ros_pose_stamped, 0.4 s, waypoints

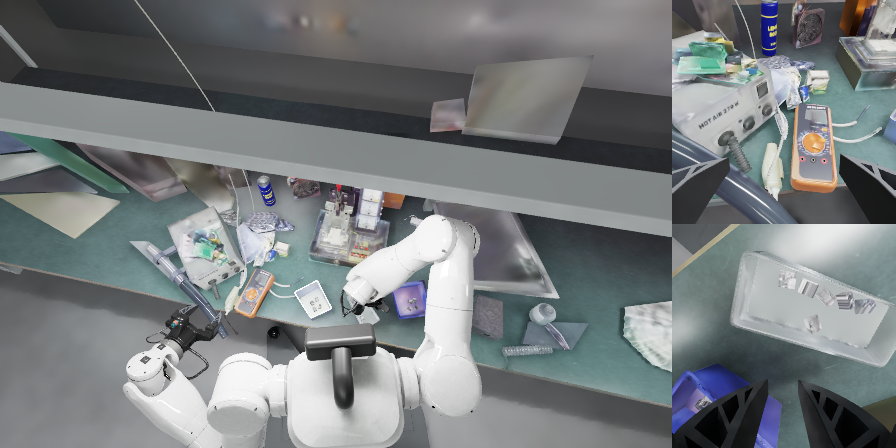R 293 -132 100, 8 -20 -98, 73 68 -8, 22. L 258 421 212, 76 -29 -58, -35 -94 1, 90. Camera -42 0 1273, 49 -1 -87, -6 -100 -2
right_pose: {position: {x: 0.2931, y: -0.1321, z: 0.1000}, orientation: {x: 0.393, y: 0.913, z: -0.079, w: 0.077}}
right_gripper: {position: 0.0218}
left_pose: {position: {x: 0.2579, y: 0.4209, z: 0.2121}, orientation: {x: 0.876, y: -0.155, z: 0.449, w: 0.084}}
left_gripper: {position: 0.0898}

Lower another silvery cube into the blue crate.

right_pose: {position: {x: 0.2973, y: -0.0900, z: 0.0807}, orientation: {x: 0.371, y: 0.919, z: -0.094, w: 0.093}}
right_gripper: {position: 0.0214}
